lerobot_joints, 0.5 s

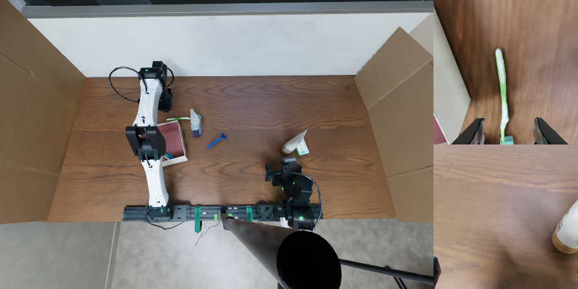R joints -4 2 9 -36 -10 -8, 204 -239 125, 86 10 -50, 13 -99 3, 92. L joints 0 139 137 -84 -4 -90, 481 269 129, 5 8 -100, 100 1 5, 35. Camera 28 31 907, 32 0 -95, -1 -100 0
{"right_j1.pos": -4.3, "right_j2.pos": 2.4, "right_j3.pos": 8.7, "right_j4.pos": -36.4, "right_j5.pos": -10.3, "right_j6.pos": -7.5, "right_grip.pos": 99, "left_j1.pos": -0.4, "left_j2.pos": 138.7, "left_j3.pos": 136.5, "left_j4.pos": -84.4, "left_j5.pos": -4.2, "left_j6.pos": -89.9, "left_grip.pos": 37}

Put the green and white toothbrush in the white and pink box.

{"right_j1.pos": -4.3, "right_j2.pos": 2.4, "right_j3.pos": 8.7, "right_j4.pos": -36.4, "right_j5.pos": -10.3, "right_j6.pos": -7.5, "right_grip.pos": 99, "left_j1.pos": -0.7, "left_j2.pos": 144.0, "left_j3.pos": 142.3, "left_j4.pos": -87.5, "left_j5.pos": -0.1, "left_j6.pos": -94.6, "left_grip.pos": 38}
